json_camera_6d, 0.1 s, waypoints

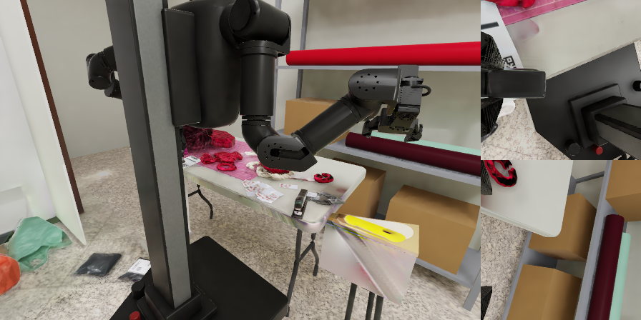R 471 -67 781, 35 28 89, 90 15 -40, 92. L -305 -34 1195, 18 98 -3, -90 15 -42, 28. Camera 468, 0 -93 -36
{"right": {"position": [0.471, -0.067, 0.781], "rotation": [0.250, -0.947, 0.201, 0.903, 0.154, -0.400], "gripper": 0.092}, "left": {"position": [-0.305, -0.034, 1.195], "rotation": [0.407, -0.098, -0.908, -0.896, 0.152, -0.418], "gripper": 0.028}}

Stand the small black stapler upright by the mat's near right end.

{"right": {"position": [0.471, -0.067, 0.781], "rotation": [0.250, -0.947, 0.201, 0.903, 0.154, -0.400], "gripper": 0.092}, "left": {"position": [-0.215, -0.012, 1.140], "rotation": [0.630, -0.162, -0.760, -0.719, 0.247, -0.649], "gripper": 0.012}}
